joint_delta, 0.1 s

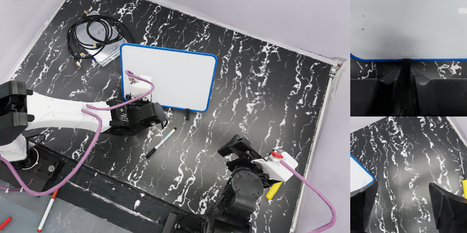R joints 6 34 27 -14 16 21, 265 -313 193, 92 -20 -33, -28 -93 -23, 88. L joints -53 113 66 -20 -43 -58, 310 39 23, 72 18 -67, 25 -97 0, 13. Camera 84 -164 822, 28 11 -95, 39 -92 1

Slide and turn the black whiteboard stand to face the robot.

L478525542394456385487
